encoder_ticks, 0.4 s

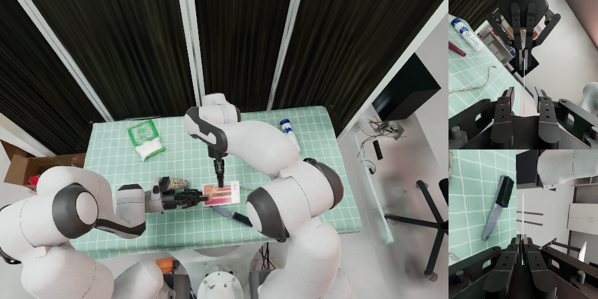R joints 11 25 12 -105 11 82 63, 376 -31 180, -77 -5 -64, -64 -3 77, 2. L joints 40 23 -32 -154 -82 100 77, 334 32 150, 6 -100 1, -64 -3 77, 30. Camera 51 -33 1179, 42 -2 -91, -4 -100 0
2176,2337,2179,858,2173,2977,2762,2,2503,2305,1686,295,1117,3191,2926,30

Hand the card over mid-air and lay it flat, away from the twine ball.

2139,2302,2159,788,2141,3003,2707,0,2520,2284,1699,290,1141,3168,2912,30
